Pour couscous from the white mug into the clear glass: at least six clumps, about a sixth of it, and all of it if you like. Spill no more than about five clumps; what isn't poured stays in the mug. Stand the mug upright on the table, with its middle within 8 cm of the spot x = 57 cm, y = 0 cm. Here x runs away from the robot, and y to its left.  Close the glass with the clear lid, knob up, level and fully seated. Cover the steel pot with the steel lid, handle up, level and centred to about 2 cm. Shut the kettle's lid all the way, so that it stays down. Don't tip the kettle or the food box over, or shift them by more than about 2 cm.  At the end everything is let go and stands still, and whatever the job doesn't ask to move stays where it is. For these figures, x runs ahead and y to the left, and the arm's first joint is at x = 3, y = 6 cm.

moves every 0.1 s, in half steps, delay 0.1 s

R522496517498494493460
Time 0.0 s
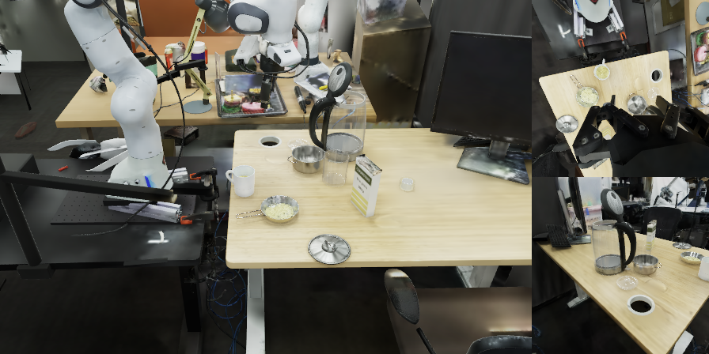C535 R501650570489598519522484596088e391559561

R543490533496488486460
R565486550495482482460
R577482560493478478460
R585482561493478478460
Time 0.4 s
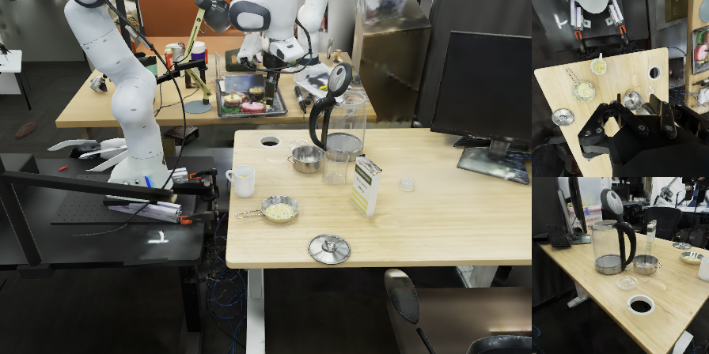C535 R507649576495599517515484598057e392559561

R568486544495482482460
R569486540493482483460
R573486541493480481461
R582482549491478476471
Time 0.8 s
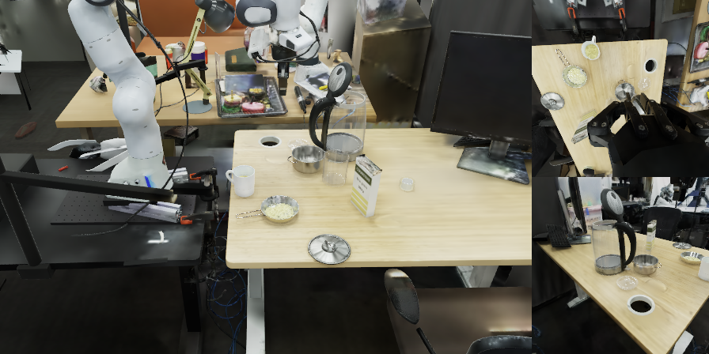C535 R516646584504599515505485599020e396559562

R568486541492482482480
R569486542492480482490
R575486545492480479500
R584482550491478476500
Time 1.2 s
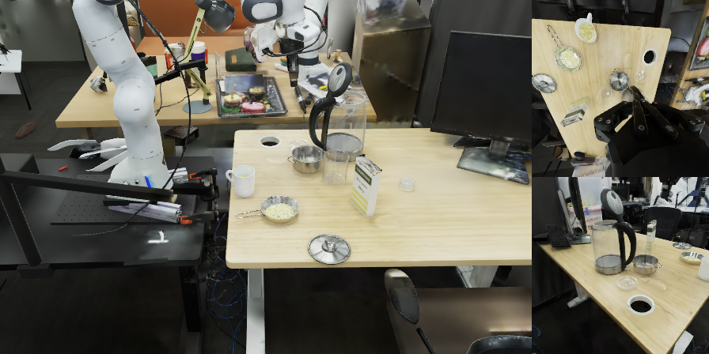C535 R526644592514598512494489599000e401559563

R569488542492482482500
R571486544492480482500
R577486546492480482500
R584482553492478479500
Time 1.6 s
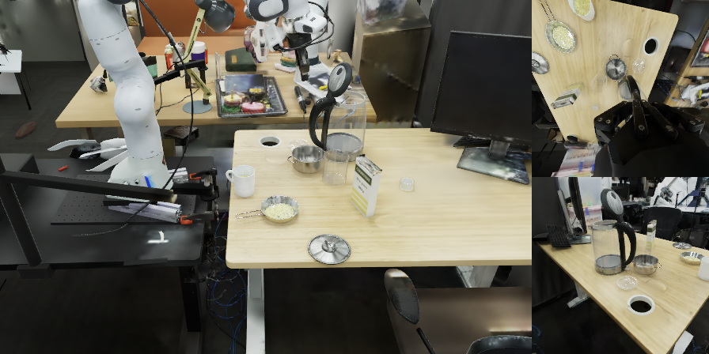C535 R534642598521597511485492599000e405559565

R569486542493482483500
R574492544493482483500
R582496543493482483500
R582498540495484485500
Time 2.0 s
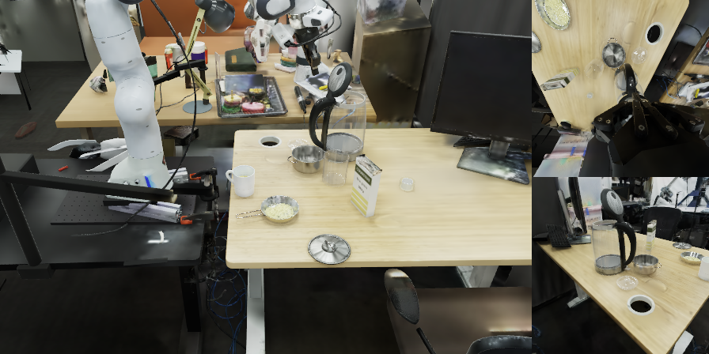C535 R543640605528595511477496597000e412559566

R588506540495488488500
R592514538495490490500
R591520532497492495500
R591524530497494497500
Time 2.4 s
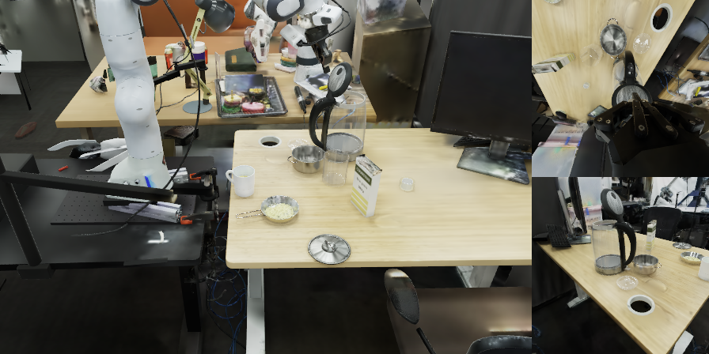C535 R554642610532594511472499596000e420561568

R587528526
R585530524
R579534525
R575540524
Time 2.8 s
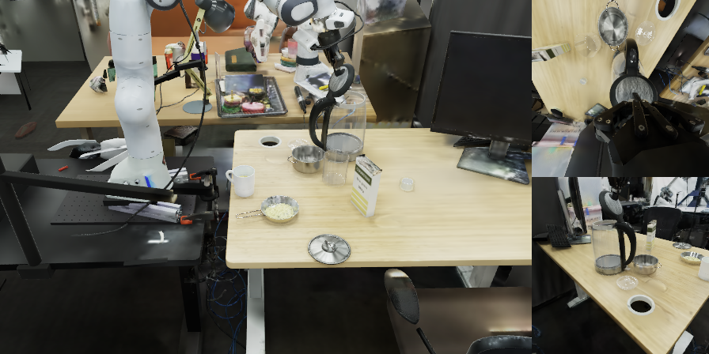C535 R564646613532594511471499596000e431565570

R569548521
R565552520
R556558518
R549556517
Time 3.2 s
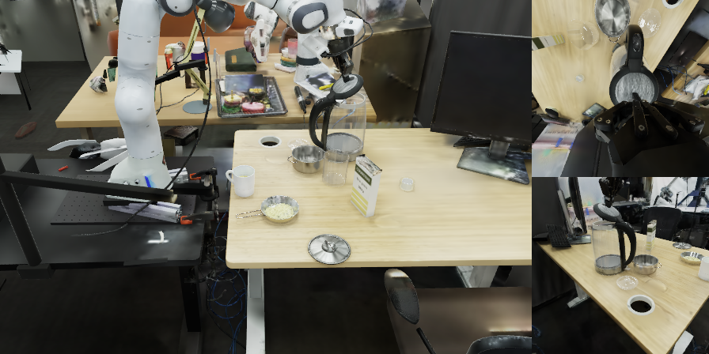C535 R571654615532594511470499595000e439568572

R538544512
R529538510
R523530507
R517530505
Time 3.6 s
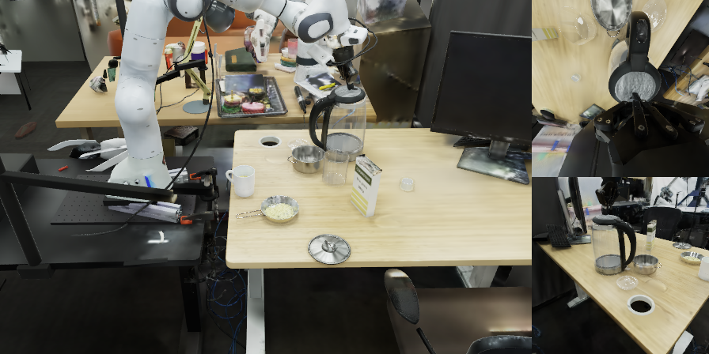C535 R575659617532594511470499595000e444571573

R513530503
R511536502
R511540502
R509544502
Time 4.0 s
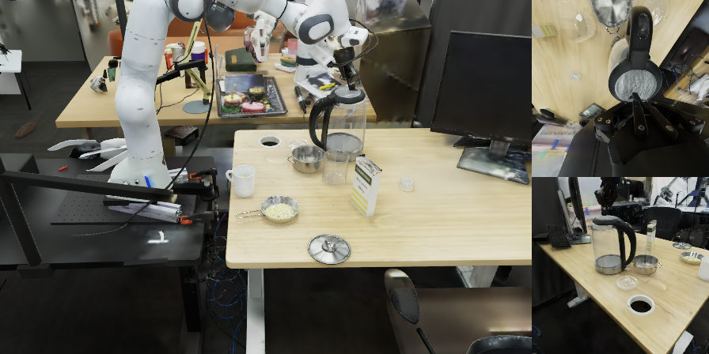C535 R576660617533594511470499595000e445572573

R509548502
R507548501
R504546501
R503540500
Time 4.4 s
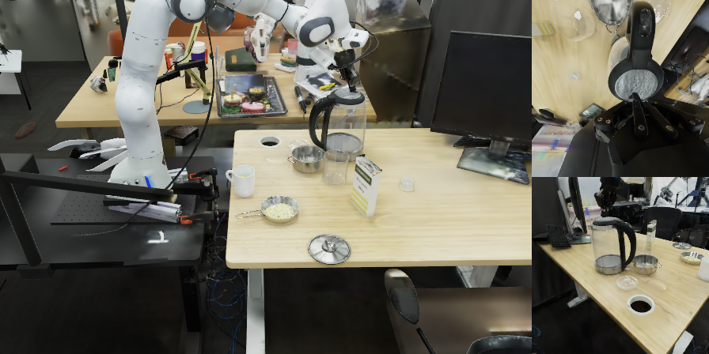C535 R576662617534594511470499595000e446572574

R503534500
R501530498
R500528500
R500524500
